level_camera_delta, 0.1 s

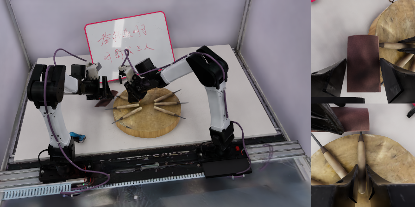R -114 978 1056, -69 64 33, 42 0 91, 15. L -227 976 1068, 53 57 62, 85 -39 -37, 66. Camera 1041, 0 69 72, 100 0 0

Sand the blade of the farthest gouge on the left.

R514523488493500492485 L510500515502500498480
